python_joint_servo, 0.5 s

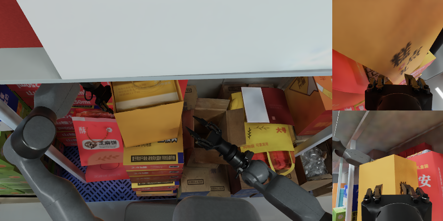R joints -36 19 -26 117 63 32 -14, 452 -38 110, 50 82 27, 86 -52 0, 52. L joints 123 55 -61 -59 -64 -31 75, 551 257 -8, -15 -49 -86, -90 44 -9, 52. Camera 33 57 1077, 43 0 -90, 4 -100 2
right.servo_j([-0.629, 0.338, -0.460, 2.046, 1.105, 0.554, -0.247])
right.gripper.move(0.052)
left.servo_j([2.140, 0.963, -1.067, -1.030, -1.114, -0.547, 1.314])
left.gripper.move(0.052)

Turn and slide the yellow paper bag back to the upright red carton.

left.servo_j([2.102, 0.958, -1.098, -1.063, -1.124, -0.497, 1.336])
